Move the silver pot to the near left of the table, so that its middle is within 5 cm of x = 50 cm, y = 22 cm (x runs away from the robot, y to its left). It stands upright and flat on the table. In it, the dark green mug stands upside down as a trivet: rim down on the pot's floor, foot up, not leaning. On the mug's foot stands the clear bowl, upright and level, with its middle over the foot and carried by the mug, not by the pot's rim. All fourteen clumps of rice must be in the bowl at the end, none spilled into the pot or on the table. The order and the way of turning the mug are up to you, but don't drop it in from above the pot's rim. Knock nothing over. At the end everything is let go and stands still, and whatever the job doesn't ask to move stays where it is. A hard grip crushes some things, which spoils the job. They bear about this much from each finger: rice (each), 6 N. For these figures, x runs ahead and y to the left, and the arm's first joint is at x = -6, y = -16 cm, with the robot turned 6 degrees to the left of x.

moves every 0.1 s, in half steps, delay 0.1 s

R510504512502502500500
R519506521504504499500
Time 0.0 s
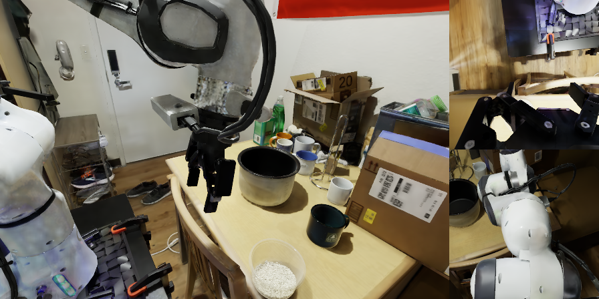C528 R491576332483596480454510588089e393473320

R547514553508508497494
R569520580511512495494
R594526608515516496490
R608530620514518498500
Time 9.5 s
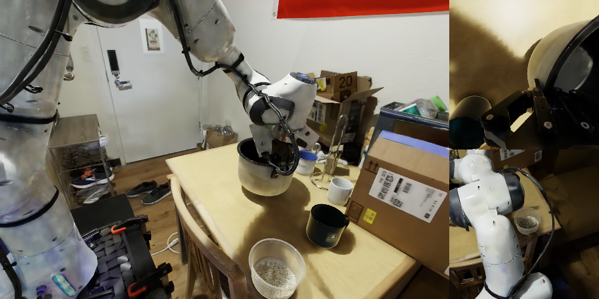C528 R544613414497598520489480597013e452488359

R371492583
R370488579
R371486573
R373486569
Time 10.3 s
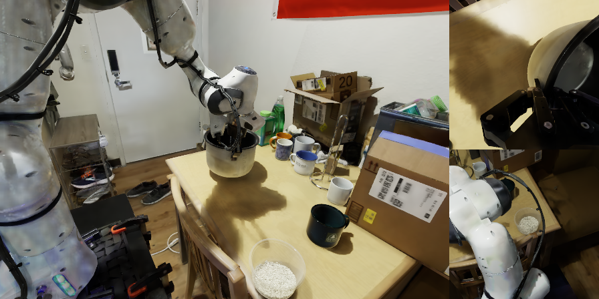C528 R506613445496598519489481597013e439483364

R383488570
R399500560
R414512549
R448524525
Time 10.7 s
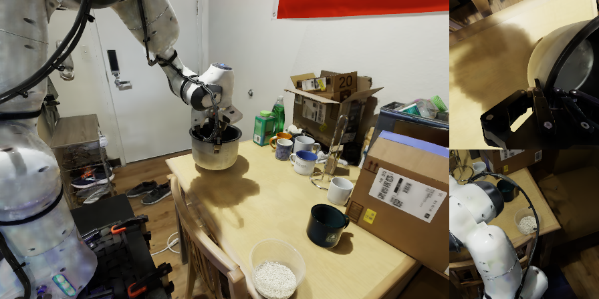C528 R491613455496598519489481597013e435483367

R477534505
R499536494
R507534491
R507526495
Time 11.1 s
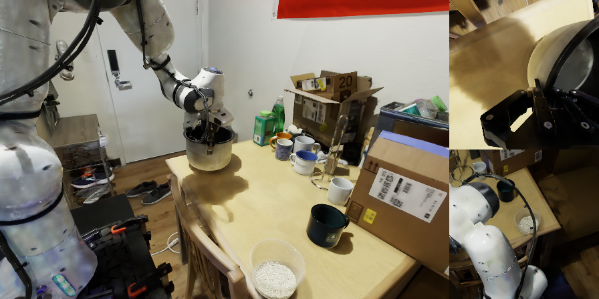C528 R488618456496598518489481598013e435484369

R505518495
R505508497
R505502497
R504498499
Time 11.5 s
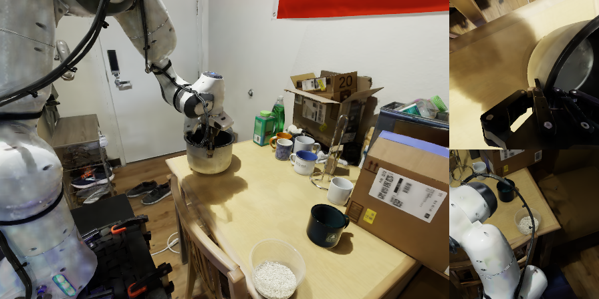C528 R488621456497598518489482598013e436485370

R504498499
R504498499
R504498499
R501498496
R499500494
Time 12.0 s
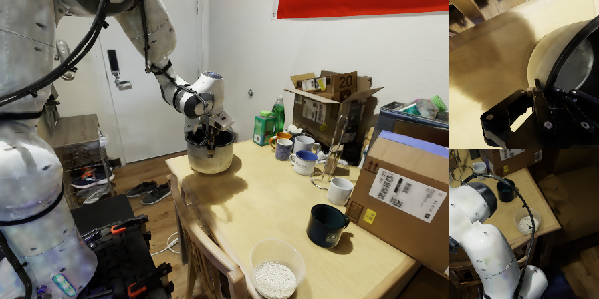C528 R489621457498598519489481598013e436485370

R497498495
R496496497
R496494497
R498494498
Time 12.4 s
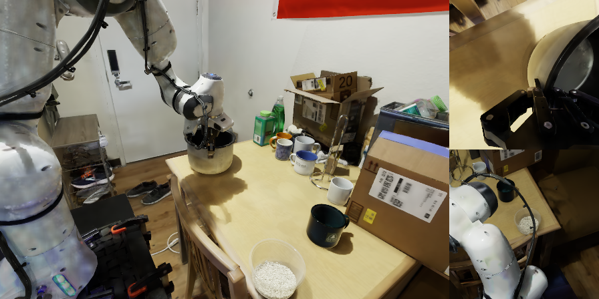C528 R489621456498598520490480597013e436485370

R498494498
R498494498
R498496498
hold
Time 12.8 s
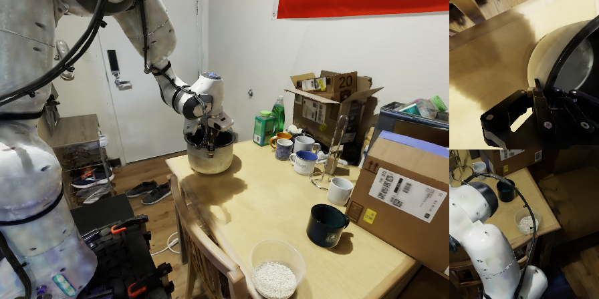C528 R489620456499598520489480597013e436485370

hold
hold
hold
hold
R500500502500500502528
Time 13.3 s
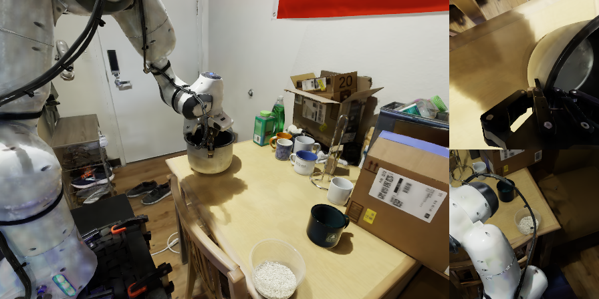C528 R489620456498598520489480597013e435484369

R500500502500500502528
R500500502500500502528
R498506500500500502519
R497516495498498502510
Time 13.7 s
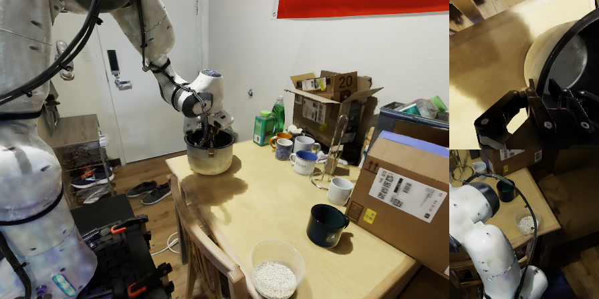C528 R489618457499598522489478597040e435484369

R495522493
R497522494
R497518495
R498514498
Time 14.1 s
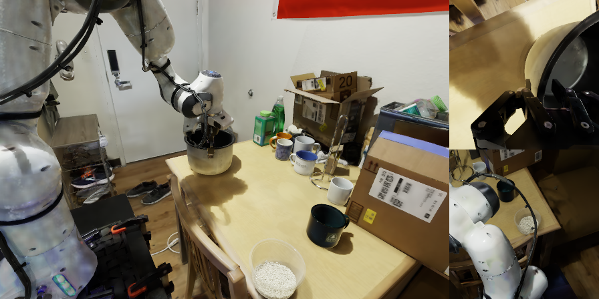C528 R488619456498598521489479597041e435484369

R502506500
hold
R504498503
R503496505
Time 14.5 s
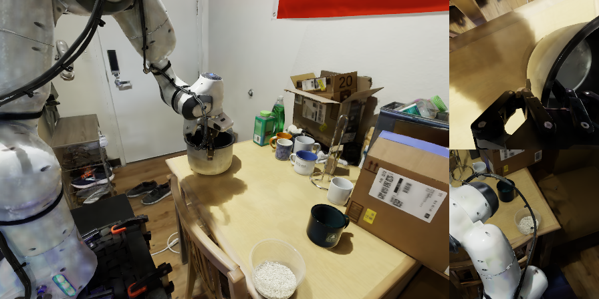C528 R488621456498598520489479597041e436484369

R504480501
R503464496
R504422484
R502384472
R540388445496500497500
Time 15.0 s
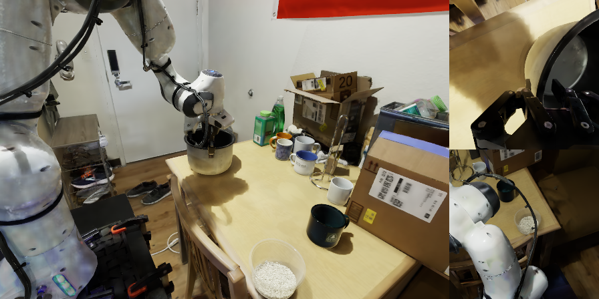C528 R489615456497598521489478597041e434482366

R578406420495500493500
R613450399491498491500
R630488393491496491500
R638510396489496490500
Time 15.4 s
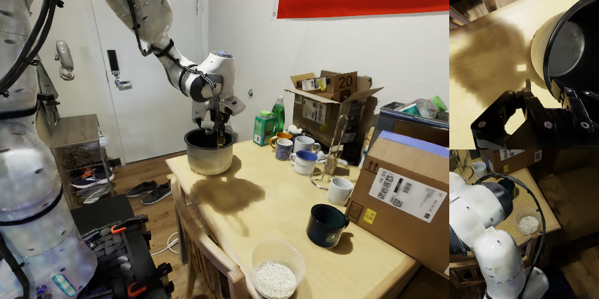C528 R504603445501598520488480597041e433479359

R638516406489496490500
R642520413490496488500
R643520419490494488500
R645520419490494488500
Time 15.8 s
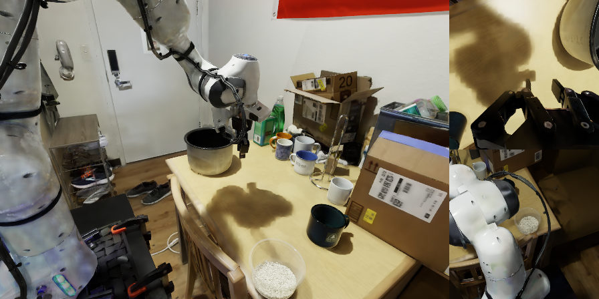C528 R527605428507598517485484598041e440481358

R647520420491494489500
R649520420491494491500
R651520420489494490500
R653520421489494490500
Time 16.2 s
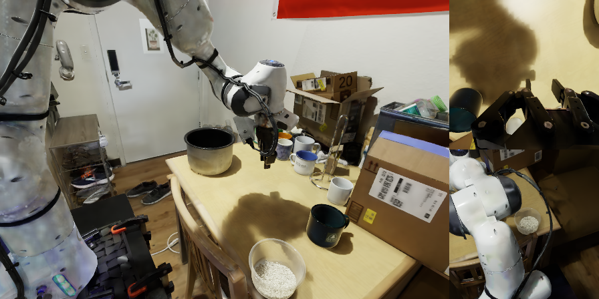C528 R546607416511598515483487598041e448485358

R653520421489494490500
R653520421489494490500
R655522421490494488500
R657522421490494488500
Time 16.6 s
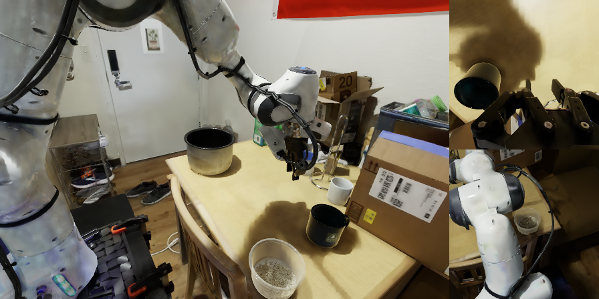C528 R567609403516598513481491598041e458492358

R657522421490494488500
R654520423489494490500
R654520425489496490500
R636518436489496490500
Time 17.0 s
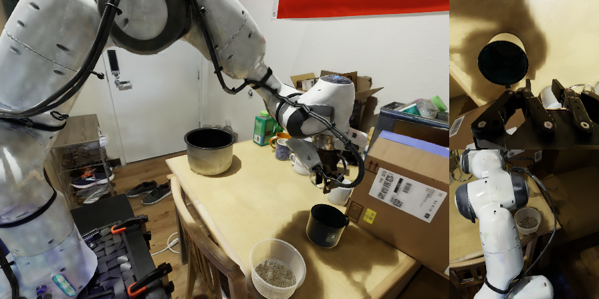C528 R591611388522597510479495598041e469503356

R623516447489496492500
R592514466491496495500
R570510480493496495500
R546506492493496495500
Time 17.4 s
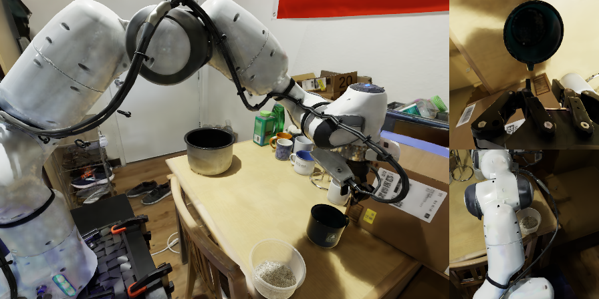C528 R602613382524597509478497597041e476511354

R528502500494498497500
R516500502494498499500
R512498502494498499500
R510498499494498499500
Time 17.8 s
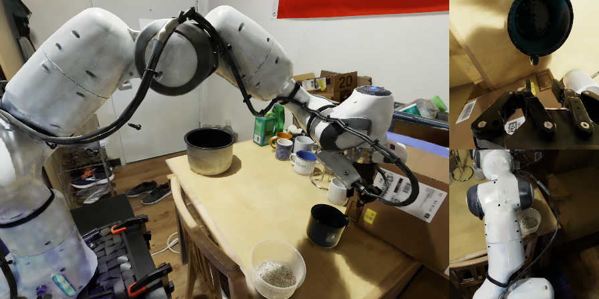C528 R605613382524597508477497597041e478514354

R508500499494498499500
R506500499
R504502499
hold
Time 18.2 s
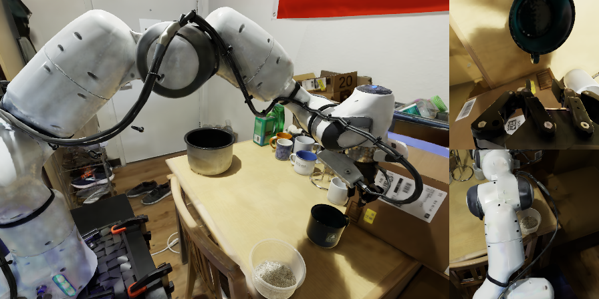C528 R606613382525597507476499597041e478515354

hold
hold
hold
hold
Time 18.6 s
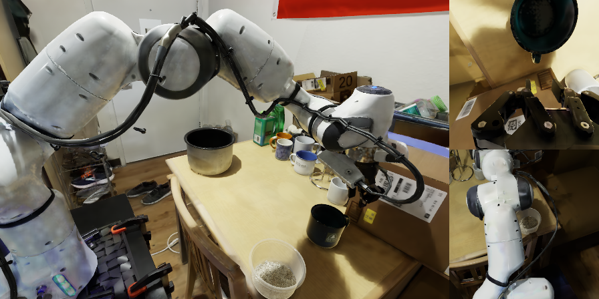C528 R606613382525597506476500597041e478515354

hold
hold
hold
hold
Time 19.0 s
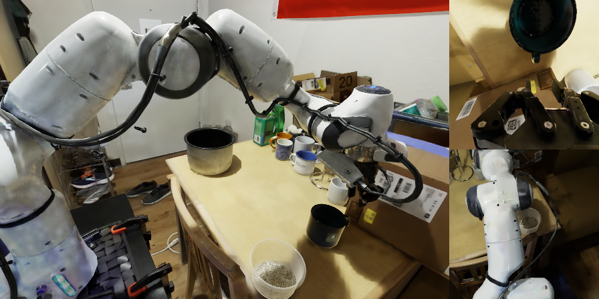C528 R606614382524597506476500597041e478516355

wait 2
R492516499
R486532498
R480560497
R478582497
R494592501
R505594505
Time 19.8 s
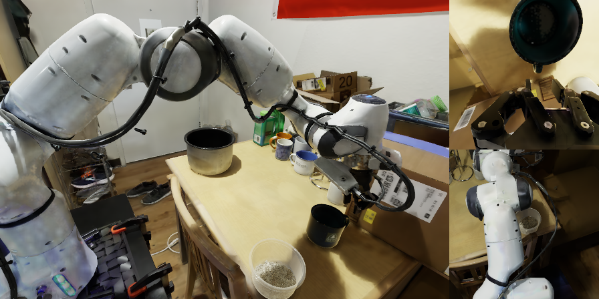C528 R603625380523597505477501597041e479519355

R515582510503498494500
R523570511503498494500
R526550514505498493500
R529534512505500493500
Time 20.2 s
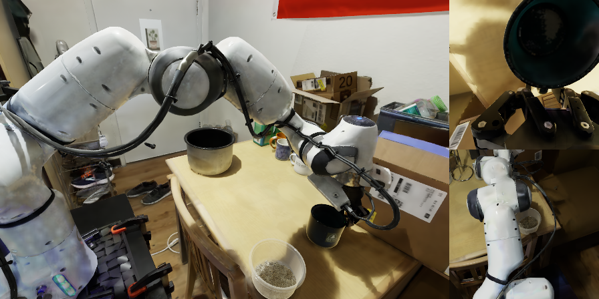C528 R603635381522597504476502597041e481524356

R525518512505500495500
R521508509505500495500
R517502506507500495500
R515500506507500495500
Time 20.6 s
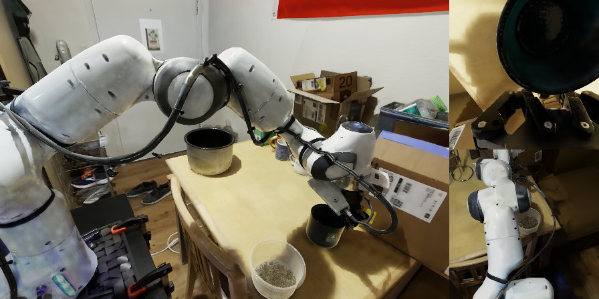C528 R604637381523597504476502597041e482527357

R514500504506500497460
R514502504506500497460
R512502504505500497462
R508504503505500497472
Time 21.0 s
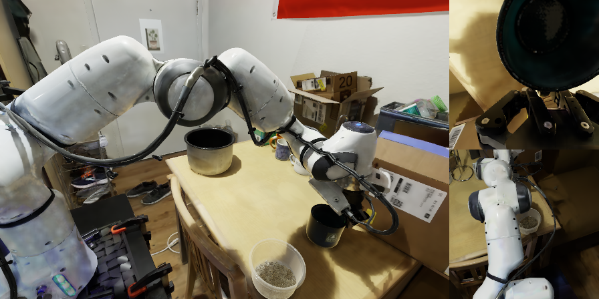C528 R605636381524597505477501597017e483527356

R503504505502500498481
R501502504502498498486
R501502504500498498486
R499502504500498500486
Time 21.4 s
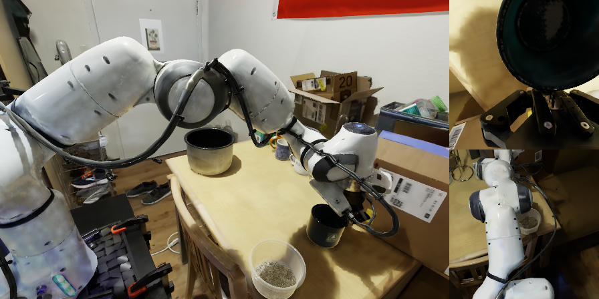C528 R606636382525597506476500597015e483527356

R498504502
R498504502
R498502502
hold
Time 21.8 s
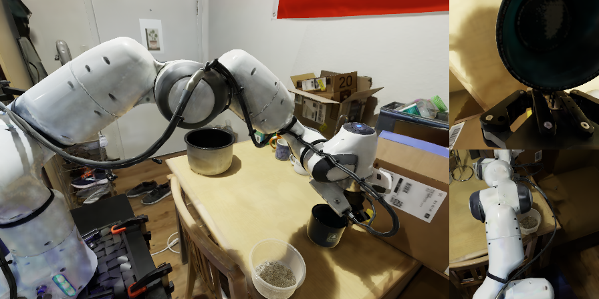C528 R606636382525597506476500597015e483528356

R498484502
R498466502
R498432502
R498400500
R494374499
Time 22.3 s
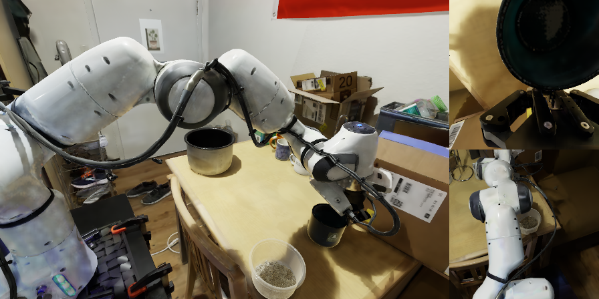C528 R607634382526596507476500597015e482526355

R488358496
R483372494
R479394489
R478428487
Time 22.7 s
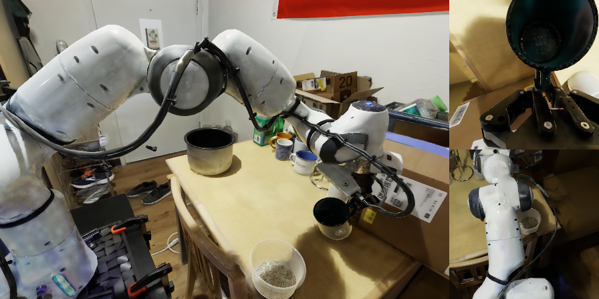C528 R609618384527596508475498597015e481521355

R478454485495502503490
R476468484495502503490
R476472484495502503490
R478468485495502503490
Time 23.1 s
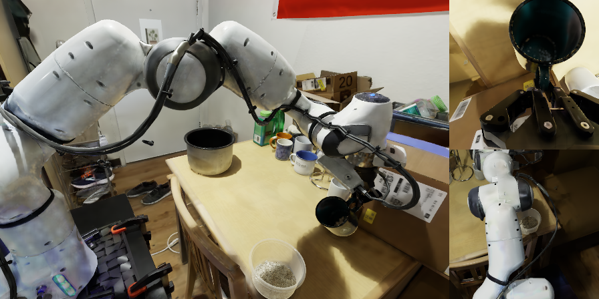C528 R608617384526596508475498597015e480519354

R482466485
R482466487
R483470490
R487480494
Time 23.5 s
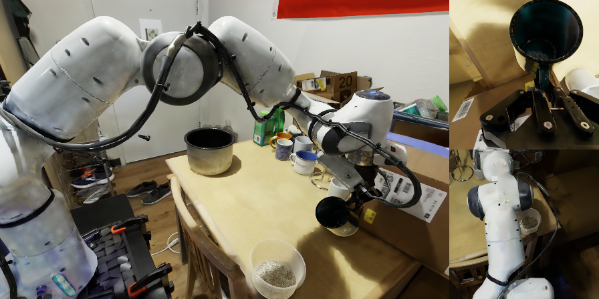C528 R607614382525596507476499597015e479517354

R492490497
hold
R502506498
R506508499
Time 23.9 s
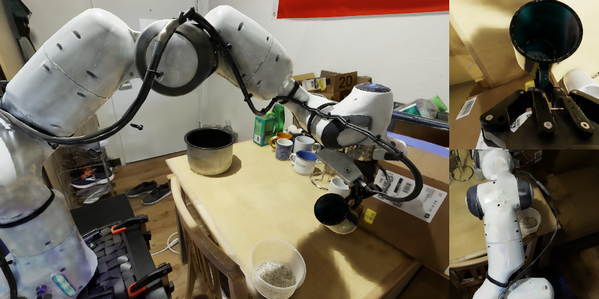C528 R605613382524597506476500597015e478514354

R508506501
R510502501
R510502501
R510502501
R510502501
R510502501
R510502501
R508502501
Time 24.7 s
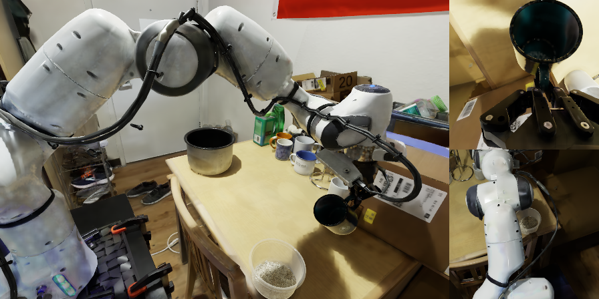C528 R605613382525597506476500597015e478514354

R508502501
R506502501
hold
hold
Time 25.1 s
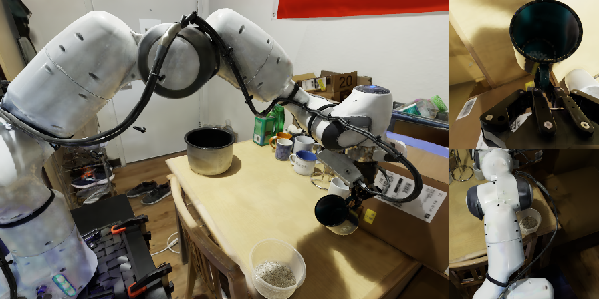C528 R606613382525597506476500597015e478515355

hold
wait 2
R488498500499504496490
R477496503499508494490
R442496508494520483490
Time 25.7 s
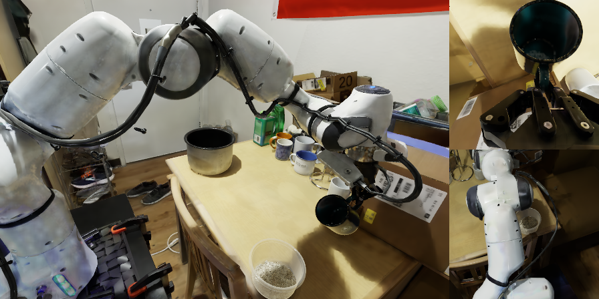C528 R607613382527596506478500598015e477514356

R408492511491532477490
R362484517488544470490
R328478518489552464490
R312474514491554464490
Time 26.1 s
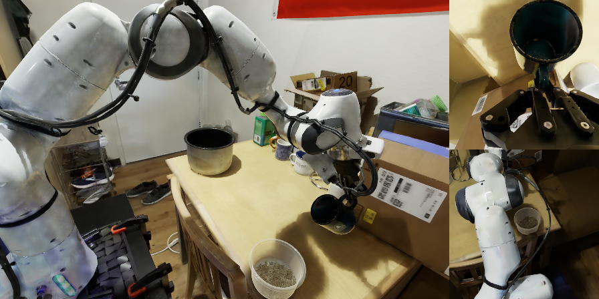C528 R599613385543590492498510600015e468508366

R338478501498540473490
R345484494499540476490
R386488480501530482490
R382488477497536475490
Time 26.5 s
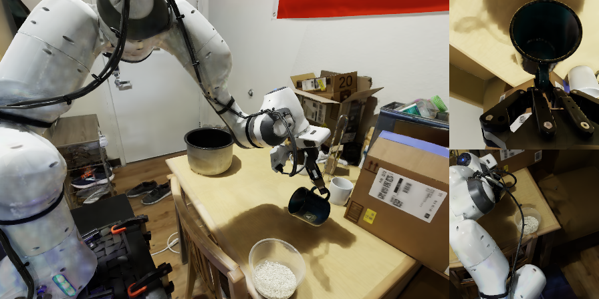C528 R577610390554581478522512597015e447501383

R410490479499528480490
R395490487494536473490
R380490493491544466490
R362488493488554458490
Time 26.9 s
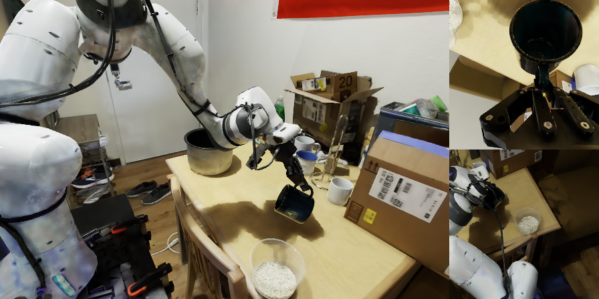C528 R562609391558573466541510591015e427504394

R362488493486554458490
R372482490486552458490
R410498477487542466490
R442512466490532472490
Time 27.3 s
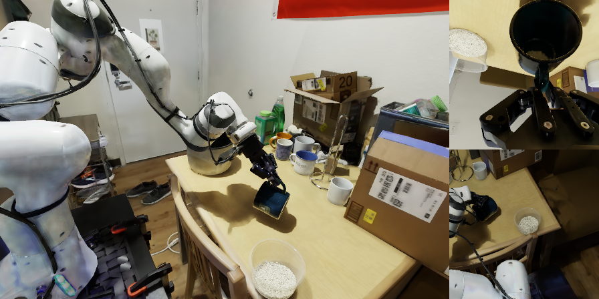C528 R543610397561560449561505579015e406515405

R476524456492522483490
R495528451495516491490
R500526454498512498490
R499524462500510502490
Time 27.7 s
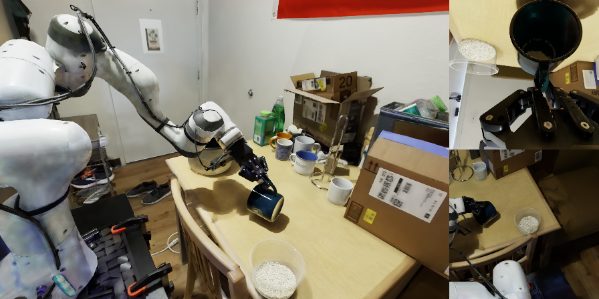C528 R541614394563554444565503576015e399523408

R500520470501508504490
R500518474501506504490
R500514474501506504490
R500510474501506504490
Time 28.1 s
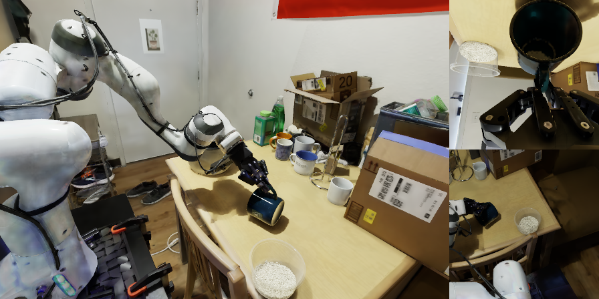C528 R541615394562554443566503575015e399525409

R500508474501506504515
R500508474503506505515
R500508474503506505515
R500508474501506504508
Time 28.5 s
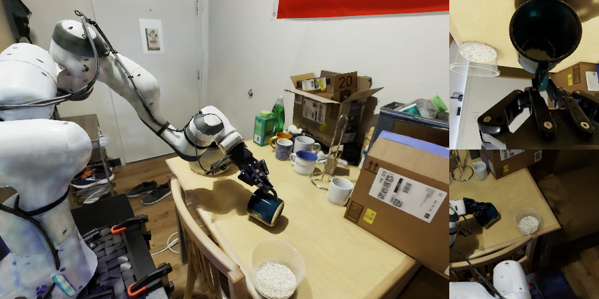C528 R541615394562554443566502575030e400525409

R497510475501506504500
R495508481
R491508489
R491508495
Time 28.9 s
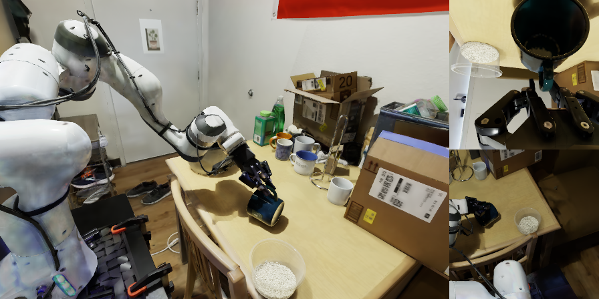C528 R542616391561555442568502573030e401525409

R490506499
R492504501
R494500499
R496498499
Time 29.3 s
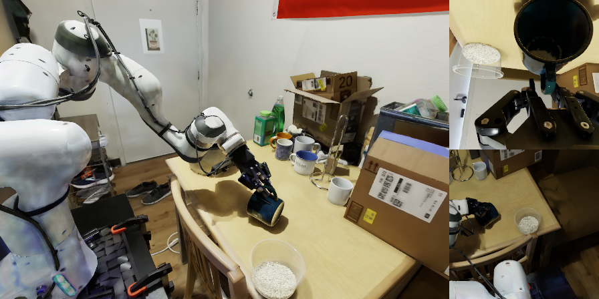C528 R541616391560555442568503573030e401525409

R496498499
R496498501
R496498501
R496498501
R496498501
R496498499
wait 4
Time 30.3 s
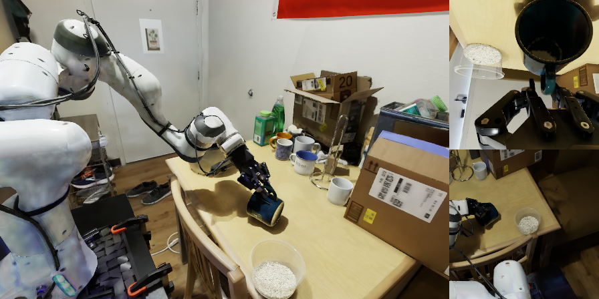C528 R541617391560556442568503573030e401524409

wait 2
R502498500508496501500
R500498502514496504500
R497500506533490511500
R495502509550484515500
R493506507563484529500
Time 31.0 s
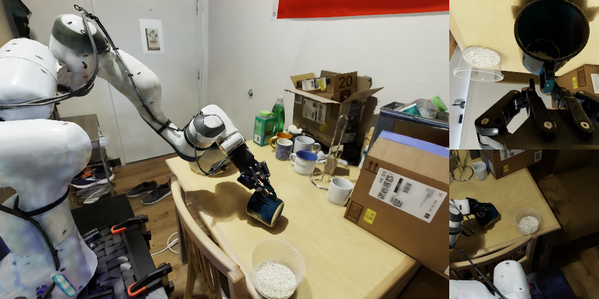C528 R540616391560564452565496576030e406514404

R491506505569486542500
R492508511569486554500
R495502522570486560500
R497488534572486563500
